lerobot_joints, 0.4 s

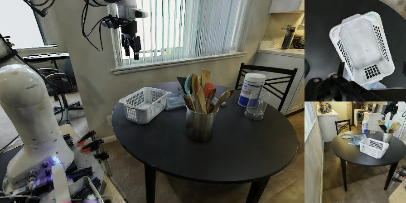R joints 2 -24 1 -134 4 114 10, 441 38 354, 5 4 -100, 13 99 5, 88. Camera 15 -583 492, 59 67 -45, 74 -67 -2
{"j1.pos": 1.6, "j2.pos": -23.7, "j3.pos": 1.4, "j4.pos": -133.5, "j5.pos": 3.9, "j6.pos": 113.5, "j7.pos": 10.3, "grip.pos": 100}

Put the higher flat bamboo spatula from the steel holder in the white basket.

{"j1.pos": 0.2, "j2.pos": -18.9, "j3.pos": 0.0, "j4.pos": -129.7, "j5.pos": -0.1, "j6.pos": 116.4, "j7.pos": 8.6, "grip.pos": 100}
